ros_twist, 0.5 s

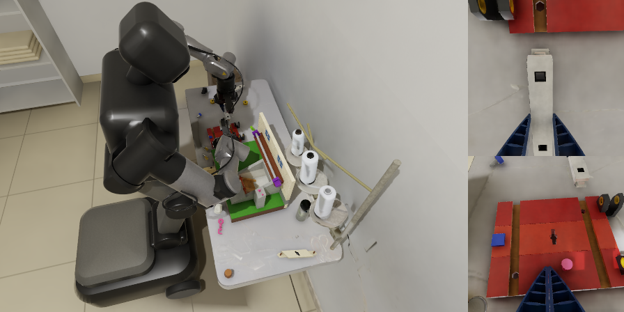R 268 186 24, 0 73 -68, 100 0 1, 0. L 319 385 41, 0 1 -100, -100 -3 0, 20. Camera 115 -677 1085, 14 58 -80, 97 -23 0

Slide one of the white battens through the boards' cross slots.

right_twist: {linear: {x: 0.000, y: 0.000, z: 0.001}, angular: {x: 0.00, y: 0.00, z: 0.00}}
right_gripper: {position: 0.000}
left_twist: {linear: {x: -0.001, y: -0.001, z: -0.021}, angular: {x: -0.01, y: 0.00, z: 0.00}}
left_gripper: {position: 0.000}
